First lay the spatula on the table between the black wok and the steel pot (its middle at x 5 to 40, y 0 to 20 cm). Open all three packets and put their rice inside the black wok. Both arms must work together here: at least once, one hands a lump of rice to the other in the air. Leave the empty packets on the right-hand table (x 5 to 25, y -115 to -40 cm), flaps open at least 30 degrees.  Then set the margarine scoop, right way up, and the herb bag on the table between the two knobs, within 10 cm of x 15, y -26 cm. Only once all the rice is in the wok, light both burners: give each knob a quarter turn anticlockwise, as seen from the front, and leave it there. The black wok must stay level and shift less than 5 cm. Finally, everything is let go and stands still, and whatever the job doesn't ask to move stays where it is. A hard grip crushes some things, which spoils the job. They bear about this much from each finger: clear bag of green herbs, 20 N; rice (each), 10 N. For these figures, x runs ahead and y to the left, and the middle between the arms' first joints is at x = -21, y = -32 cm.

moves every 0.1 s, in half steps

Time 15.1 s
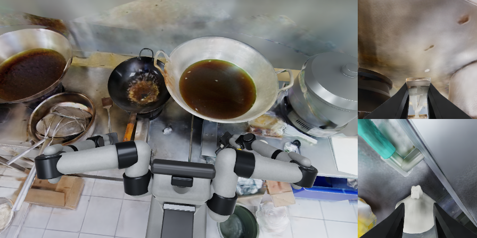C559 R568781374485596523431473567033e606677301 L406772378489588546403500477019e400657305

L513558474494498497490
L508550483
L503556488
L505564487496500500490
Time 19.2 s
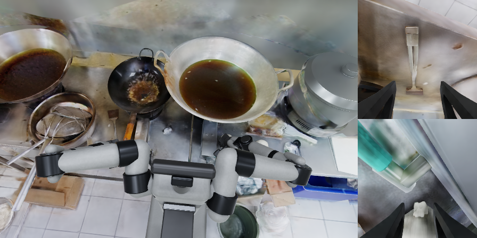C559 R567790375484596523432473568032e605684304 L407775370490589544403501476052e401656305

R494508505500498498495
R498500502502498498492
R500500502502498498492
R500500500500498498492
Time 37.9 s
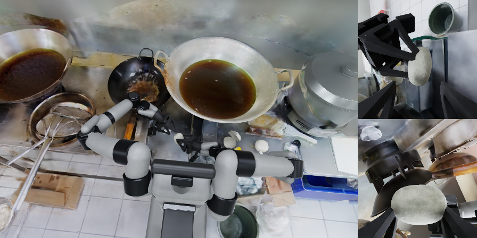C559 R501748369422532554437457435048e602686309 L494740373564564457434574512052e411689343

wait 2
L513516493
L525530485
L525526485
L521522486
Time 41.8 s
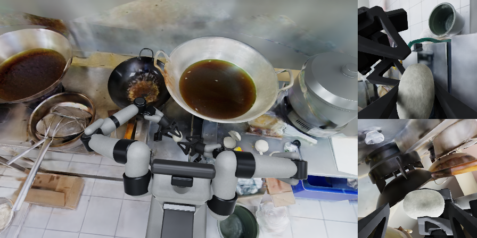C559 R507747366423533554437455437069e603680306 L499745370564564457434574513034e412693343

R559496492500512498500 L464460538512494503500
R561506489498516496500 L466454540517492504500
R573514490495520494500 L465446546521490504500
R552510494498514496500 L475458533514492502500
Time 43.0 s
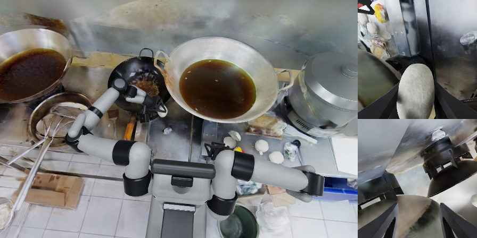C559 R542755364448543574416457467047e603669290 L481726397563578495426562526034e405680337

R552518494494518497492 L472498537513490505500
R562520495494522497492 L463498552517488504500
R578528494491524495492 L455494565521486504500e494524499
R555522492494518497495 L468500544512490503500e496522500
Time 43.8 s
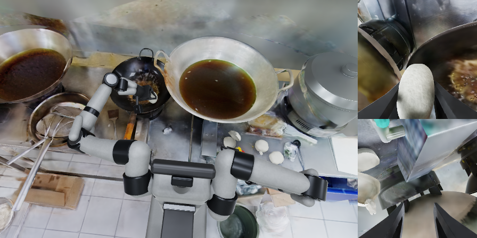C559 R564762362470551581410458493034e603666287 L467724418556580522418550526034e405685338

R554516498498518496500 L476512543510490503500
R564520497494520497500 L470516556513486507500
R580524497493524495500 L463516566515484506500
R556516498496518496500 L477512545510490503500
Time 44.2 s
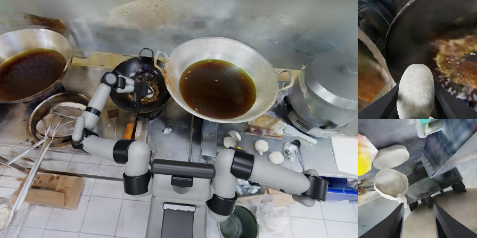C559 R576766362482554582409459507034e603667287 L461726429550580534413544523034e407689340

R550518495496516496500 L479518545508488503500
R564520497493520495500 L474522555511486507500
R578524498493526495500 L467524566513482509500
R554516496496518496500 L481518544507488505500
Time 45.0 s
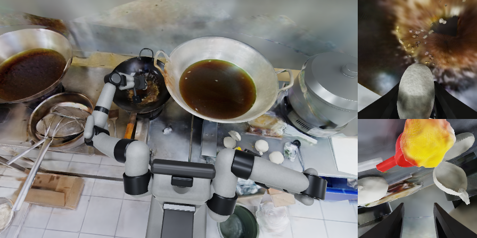C559 R600774360506561579413465533034e604669288 L452735450531579552405531509034e415697348

R546522495496516498500 L493520543505488510500e531520523
R560526498494522497500 L483536552503484514500
R572530496493524495500 L480548556504482516500
R544520497496516498500 L496526539503490510500
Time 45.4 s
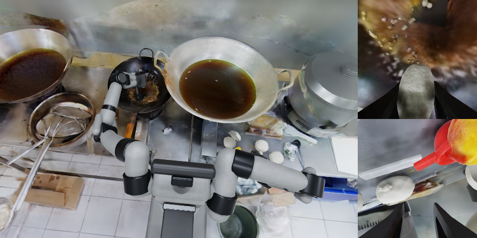C559 R611779360517563575417468546034e605671290 L448743460518581556402522500034e422700352

R546522495496516498500 L505520528503494506500
R558528494494520497500 L501528526503494506500
R556528494494518497500 L498532522503496506500
R524516495496508498500 L502544514
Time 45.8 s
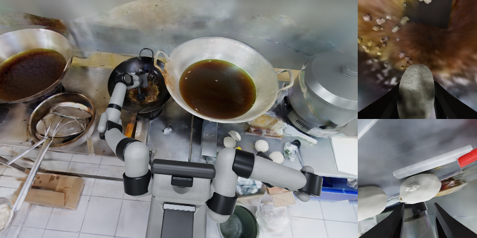C559 R621782359527565571423471556034e605674291 L448749464513580558402519497034e427701355

R504508500e505506493 L502548514
Re505504493 L503532508500500500518
R499506488 L504512504500500500518
R502510478 L500496504502500500511
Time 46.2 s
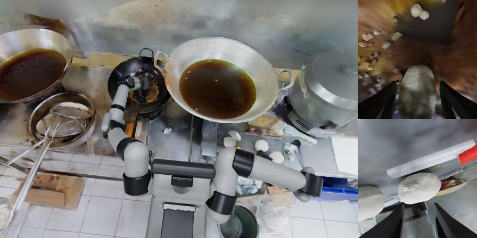C559 R621783360527565571423470556034e606675291 L448754465513581558402519496051e429702356

R501504490 L500496502
L497472492
L496448484
L490436481
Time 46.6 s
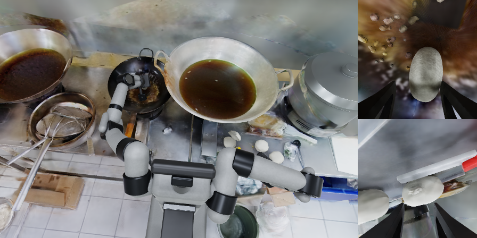C559 R621783359527566570423471557034e606674291 L450746464514579559402520497052e427701355

L484446484
L486462483
L491472487
L491474491e494504497
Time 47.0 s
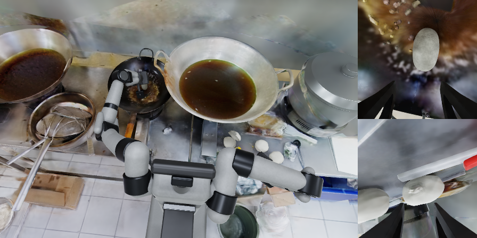C559 R621783359527566570423471557034e606674291 L448737462514580559402519497052e423699353

L493480491e496504496
L497486492
L499496490
L495494492
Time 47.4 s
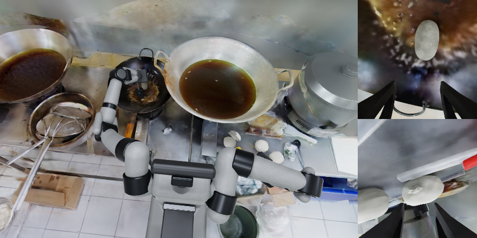C559 R621783359527566570423471557034e606674291 L448733461514579559402520497052e422699353

L495492492
L495490492
L495488494
L492494497
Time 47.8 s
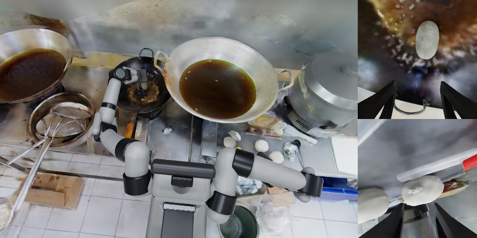C559 R621783359527566570423471557034e606674291 L448732460514580558402520496052e421698353

L494496499
L496496498
L496496498
L496498498
L494498499
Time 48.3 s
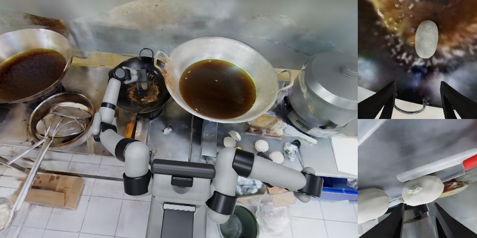C559 R621783359527566570423471557034e606674291 L448732460514580559402519496052e421698353

L496500498
hold
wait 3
R505518510
R512536517
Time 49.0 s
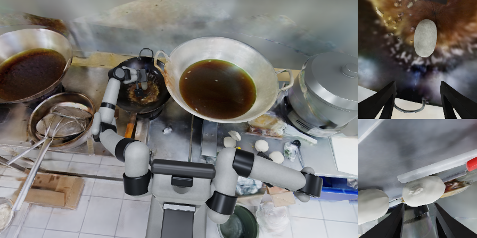C559 R623785360528565571423472557034e606676292 L448731460513580559402519496052e421698352

R511542523
R505540524
R502522516500502502495
R501508506502502502495
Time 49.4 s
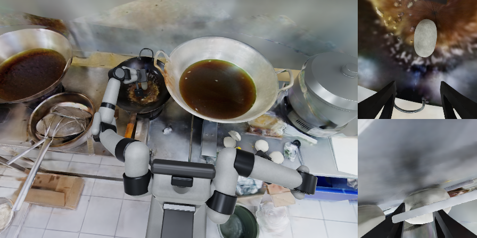C559 R624790364528565570422472556032e607682295 L448731460513580559402519496052e421698352

R500504498500502502492
R500502498500500502492
R502500500500500502492
R502500502500502500492
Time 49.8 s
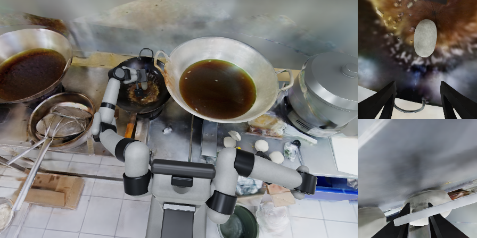C559 R623791364527566570423471557020e607682295 L448731460513580559402519496052e421698352

R502498502502502500492
R500500502502500500492
R502500500500500500495
R502500500500500500495
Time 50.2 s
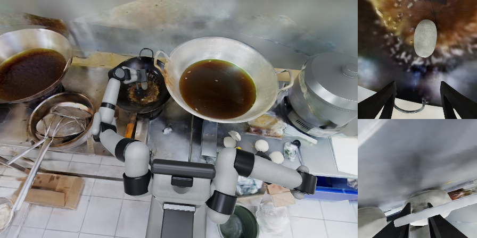C559 R624791364527566570423471557019e606682294 L448731460513580559402519496052e421698352

R500490500488502503506 L512492477495510494500
R498480498477504509500 L525484451489520489500
R498474498471504511500 L528478441489524489500
R502470498473504509500 L528478441489524489500
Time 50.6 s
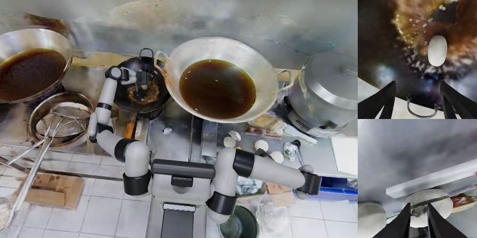C559 R623788363524578558426476563019e606675293 L453728450526583550404526508052e418696350

R502474500479502506500 L521484453491518491500
R502474502479502506500 L523488453489516489500
R502474504477504509500 L532486442487520487500
R503474506481504508500 L526490447489518491500e480468484
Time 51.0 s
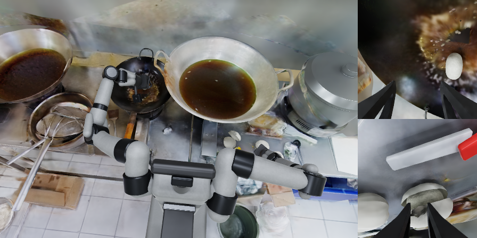C559 R623784363520587544429482568019e605670292 L458726439539584538408534518052e414694348

R503476506481502508500 L527490449489516493500e480464484
R503476506477502509500 L530484442487518491500
R505474508479504506500 L529480449489518491500
R503476510479502506500 L530490444487516491500
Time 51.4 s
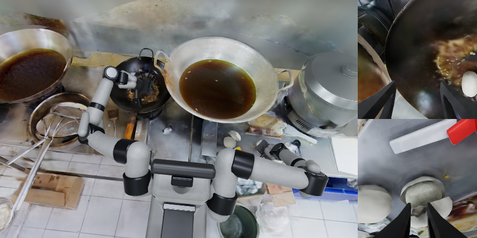C559 R623781363516594531431488572019e605668292 L463725429547584527412541525052e411689345

R499480510477502509500 L536496438483516492500
R501480512479502508500 L534496440483516492500
R501480512481502510500 L530496444483512494500
R501480512479502510500 L534502442481512494500
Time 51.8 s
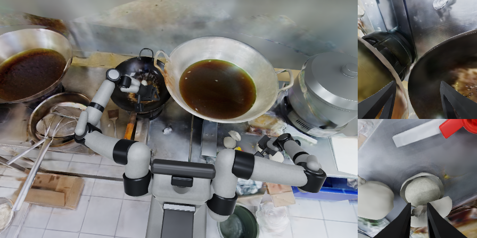C559 R624777364509599513434496575018e606669296 L471725414555583508419551527052e410685343

R501482512479502510500 L534506442483512494500
R500482514479502510500 L532508444483510494500
R497484512479502510500e507530523 L534514440479508494500
R498484514479500510500e505534526 L534516440479508494500
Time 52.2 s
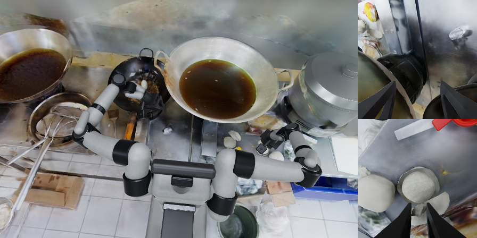C559 R625771368503600499435502576016e606674302 L478729401559580491424559526052e409683342

R498494504477502511500 L534516444481508494500
R499504492473502511494 L532518446479506494500
R495496509477500513495 L534522444479506494500
R496490517481500512500 L534522446479508492500
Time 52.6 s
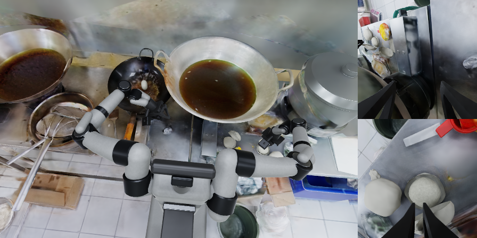C559 R626771367494598481437512577009e605681309 L485733389562575476428566520052e410683342

R500500500500500500500 L500500500500500500500
R500500500500500500500 L500500500500500500500
R511496489494500499500
R508500495 L505504491
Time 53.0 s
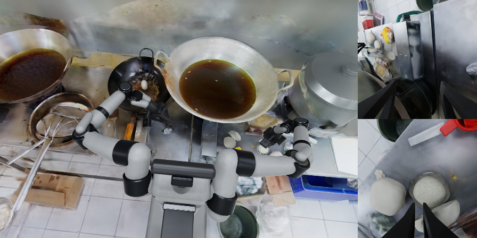C559 R627771366495597478438514577009e605682311 L486733388562574474428567520052e410683342

R493500507
R494500505
R496498502
hold
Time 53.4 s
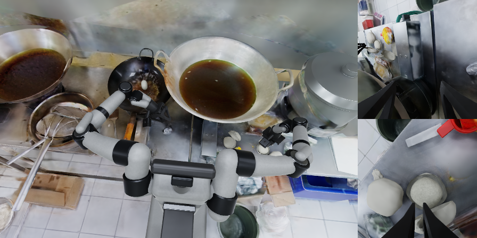C559 R626771367494597479437513577009e605682311 L486733387562574474428567520052e410683342

hold
hold
hold
R499500494508492497540 L514512476492504497500
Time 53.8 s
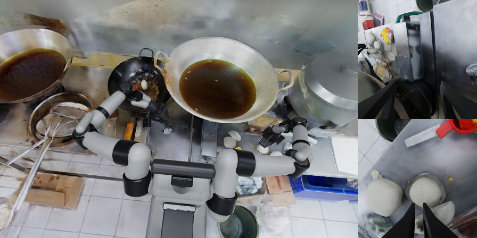C559 R625770368494598481436511576016e605681311 L486734387562574473428567519052e410683342

R499502488515486494540 L527524451481508494500
R508502483511490493539 L526520457483508494500
R511510469511488489519 L528520457483508494500
R503508474519484488508 L531522450481508492500
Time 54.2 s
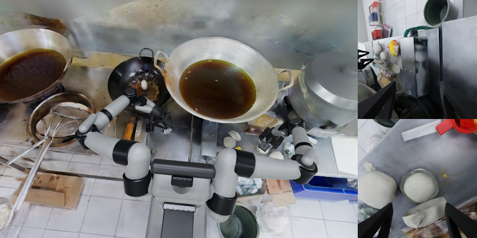C559 R624770367500600494429504570061e606676304 L491738378564567462432572514052e411686343

R501504476513486491500 L526522457485508494500
R511504473515486488500 L512510481494504497500
R505506475523480487500 L504500496
R500508466525478487500
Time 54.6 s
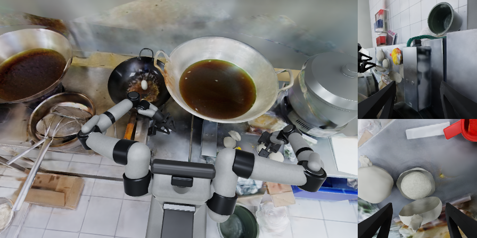C559 R624770364507599510420500560062e606669296 L493740374564564457434574512052e412688343

R507506467525478485500
R510510481525478485500
R511516493525478485500
R510526503525476485500
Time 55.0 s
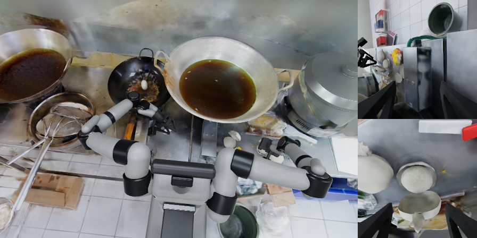C559 R625772363514594531411498545062e605664291 L494740374564564457434574512052e412688343

R511532509525476487500
R511536513525478487500
R511538511521480490500
R508530503512486495500
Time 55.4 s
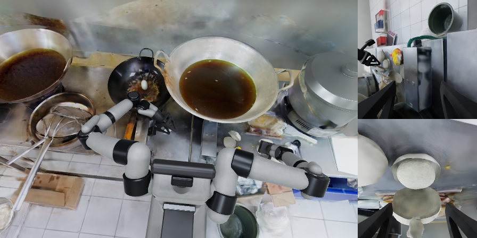C559 R627777367515586549405499531062e606668291 L494740374564564457434574512052e412688343

R502526502504494498500
R503524508
R505524508
R503520506502498498500
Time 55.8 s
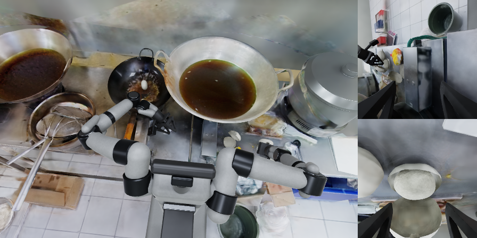C559 R627782367514586550404499529062e607671293 L494740374564564457434574512052e412688343

R507514507
R507514507
R505514510
R503516508
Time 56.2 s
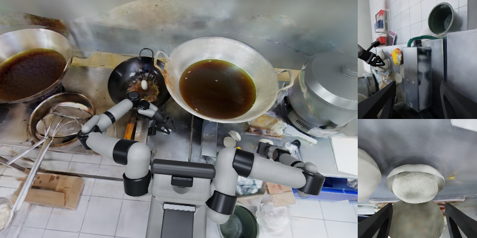C559 R628784369515585551404499529062e607674294 L494740374564564457434574512052e412688343

R502512504
R504506500
R506502499
R506502499
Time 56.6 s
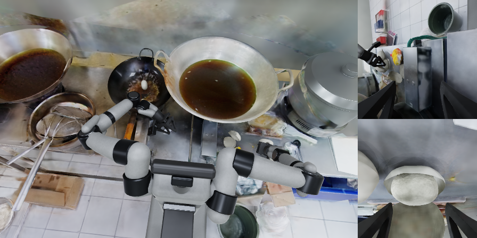C559 R628785370515585551404499529062e607675294 L494740374564564457434574512052e412688343

R504502498
R504502498
hold
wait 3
R505514506
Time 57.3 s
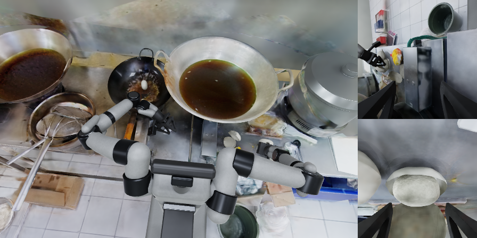C559 R629785370515585551404500528062e607676295 L494740374564564457434574512052e412688343

R511526511
R503532506
R494532499
R494522497
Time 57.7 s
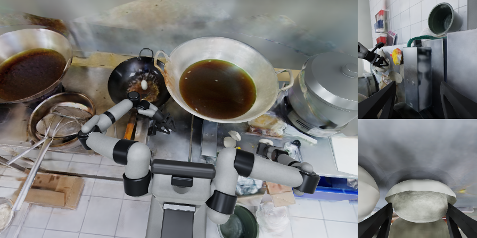C559 R630790371515585551404500528062e608680296 L494740374564564457434574512052e412688343

R498508500
R498504498500498500495
R496504498500498502495
R494504499500500502492
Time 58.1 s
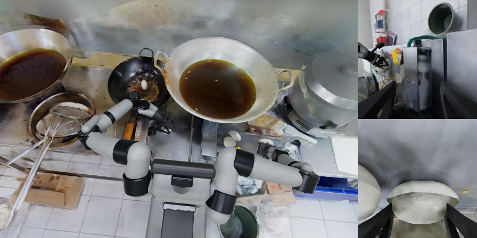C559 R631791371515585551404501528056e608681297 L494740374564564457434574512052e412688343

R492504499500500502492
R494504499500500502492
R496504498500500502494
R498502498
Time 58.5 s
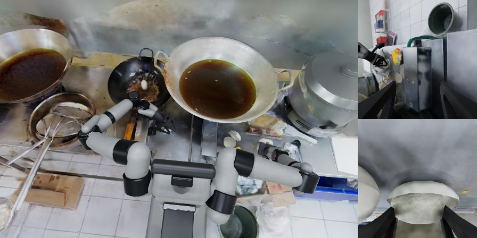C559 R630791371515584551404500528048e608681297 L494740374564564457434574512052e412688343

hold
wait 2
R498488498
R498472500
R502454502
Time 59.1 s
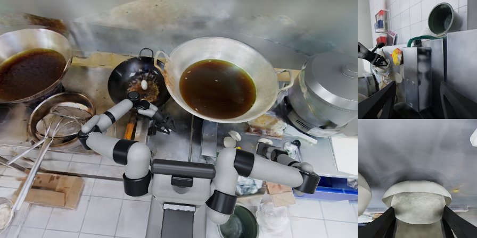C559 R628789371513585551404498527047e608679296 L494740374564564457434574512052e412688343

R514442497
R512432483
R503434468
R501440458
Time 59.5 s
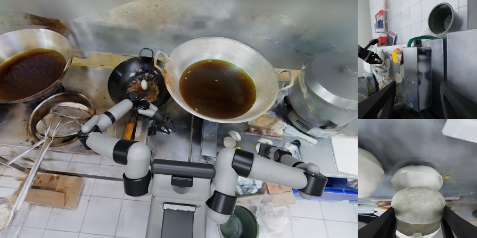C559 R626780365513586550404499527047e606670292 L494740374564564457434574512052e412688343

R506438465504502496500
R510456485504502496500
R514476498
R509486505
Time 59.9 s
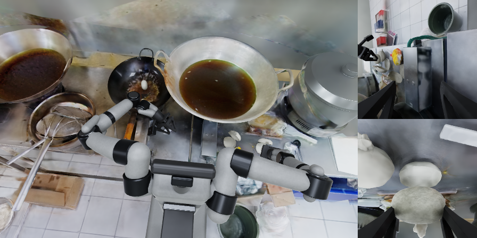C559 R626775361514585550404499527047e605664289 L494740374564564457434574512052e412688343

R509488505
R509488505
R507492505
R504494502
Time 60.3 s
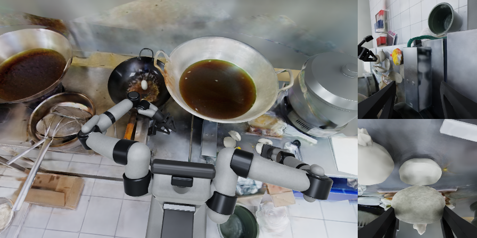C559 R627774362514585551404499527047e605663289 L494740374564564457434574512052e412688343

R504496500
hold
hold
hold
R470492499507498505500
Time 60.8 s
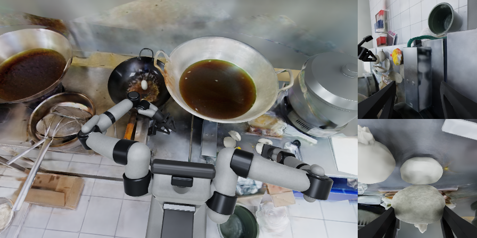C559 R626773362514584552404499527047e604663288 L494740374564564457434574512052e412688343

R442482500513494511500
R441484498511494513500
R446480500513494511500
R438480501515494512500
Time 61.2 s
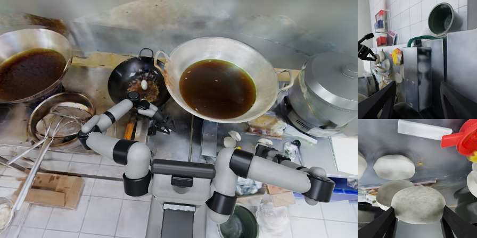C559 R614770362505580560404488524047e603660286 L494740374564564457434574512052e412688343

R426482500516492514500
R452486501509494509500
R452486501511492509500
R438486503515490510500
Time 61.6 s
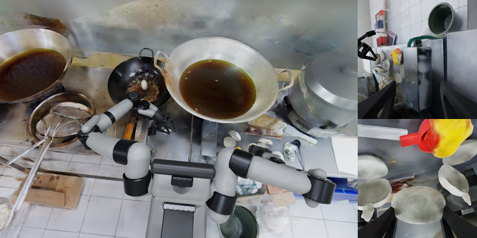C559 R603767362497574567404479519047e602658284 L494740374564564457434574512052e412688343

R422488500516488514500
R446492502511490509500
R446496502511490509500
R432496503513488513500
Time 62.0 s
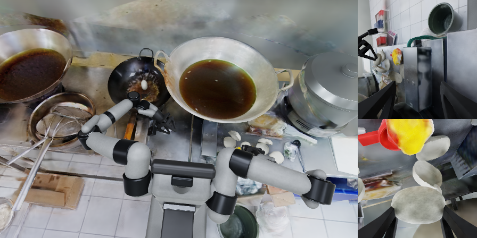C559 R592764363488566574405471511047e602659284 L494740374564564457434574512052e412688343

R414496501514486517500
R440500500509490511500
R442498502509488509500
R430496504513486511500
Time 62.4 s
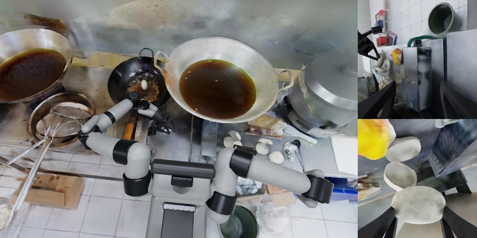C559 R580763364478559578407464501047e603662285 L494740374564564457434574512052e412688343

R412496503516482514500
R436502501509486511500
R440500502509488509500
R428496504513484509500
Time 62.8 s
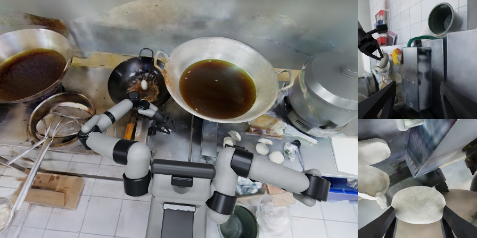C559 R570762365469551580409459492047e604666287 L494740374564564457434574512052e412688343

R412496503513482513500
R438498501509488509500
R442498500509488507500
R432496503511484507500
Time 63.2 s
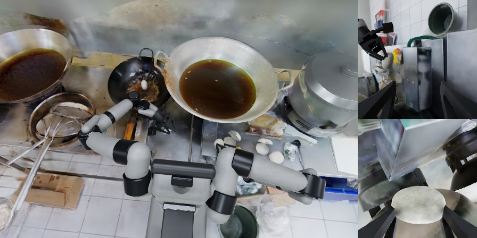C559 R555760366457541580414455477047e605672289 L494740374564564457434574512052e412688343

R416494505511482509500
R442496502507488507500
R442492502507486505500
R432490501509482505500
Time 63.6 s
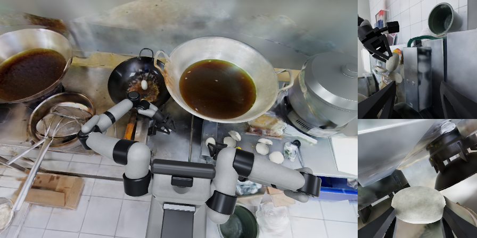C559 R543759367448535578418453467047e606678292 L494740374564564457434574512052e412688343

R416486505509480507500
R440492502506486503500
R442492502504486502500
R432488501506482501500
